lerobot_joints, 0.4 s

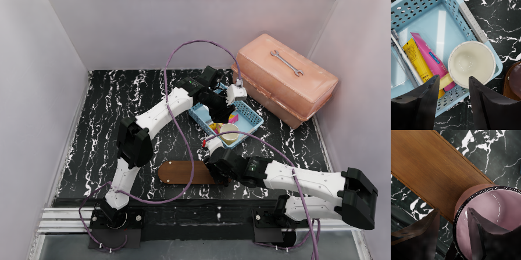R joints 64 67 40 -25 15 18, 157 -60 97, 50 43 -75, 65 -76 0, 35. L joints -42 127 123 -49 31 33, 350 -107 168, 3 -73 -68, -100 -7 4, 37. Camera -170 15 943, 51 0 -86, 0 -100 0
{"right_j1.pos": 64.0, "right_j2.pos": 66.8, "right_j3.pos": 40.1, "right_j4.pos": -24.8, "right_j5.pos": 15.4, "right_j6.pos": 18.3, "right_grip.pos": 41, "left_j1.pos": -42.2, "left_j2.pos": 127.0, "left_j3.pos": 122.8, "left_j4.pos": -49.4, "left_j5.pos": 30.6, "left_j6.pos": 32.8, "left_grip.pos": 43}

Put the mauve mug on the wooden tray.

{"right_j1.pos": 58.2, "right_j2.pos": 61.6, "right_j3.pos": 46.7, "right_j4.pos": -33.9, "right_j5.pos": 11.7, "right_j6.pos": 14.1, "right_grip.pos": 42, "left_j1.pos": -42.4, "left_j2.pos": 128.6, "left_j3.pos": 117.2, "left_j4.pos": -37.9, "left_j5.pos": 34.2, "left_j6.pos": 32.2, "left_grip.pos": 42}
